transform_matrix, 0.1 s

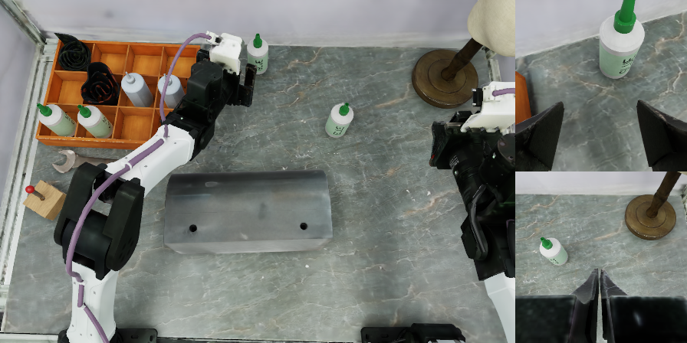R 378 -310 263, 93 -1 -36, -1 -100 1, 0. L 587 53 78, 86 -33 -38, -35 -94 2, 77. Camera 116 2 866, 29 0 -96, -1 -100 0
right matrix: 0.362 -0.010 0.932 0.378 0.001 -1.000 -0.012 -0.310 0.932 0.005 -0.362 0.263; gripper: 0.000
left matrix: 0.364 -0.350 0.863 0.587 -0.118 -0.937 -0.330 0.053 0.924 0.018 -0.382 0.078; gripper: 0.077

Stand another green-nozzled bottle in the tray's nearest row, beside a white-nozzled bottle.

right matrix: 0.362 -0.011 0.932 0.378 0.001 -1.000 -0.012 -0.310 0.932 0.006 -0.362 0.263
left matrix: 0.271 -0.447 0.852 0.603 -0.127 -0.894 -0.429 0.036 0.954 0.008 -0.299 0.089; gripper: 0.078
